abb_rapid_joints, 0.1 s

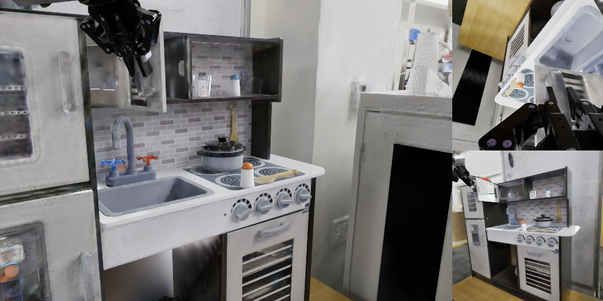R joints 30 12 7 -99 -35 104 104, 566 257 282, 29 -46 -84, 85 53 0, 20. Camera -2 473 273, 81 -55 -21, -56 -83 0
MoveAbsJ [30.2,11.7,7.0,-99.3,-35.1,104.5,104.4], vmax, fine, tool0;
g_MoveTo 20.3;

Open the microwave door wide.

MoveAbsJ [31.0,13.3,7.4,-96.6,-34.4,101.8,106.7], vmax, fine, tool0;
g_MoveTo 0.0;
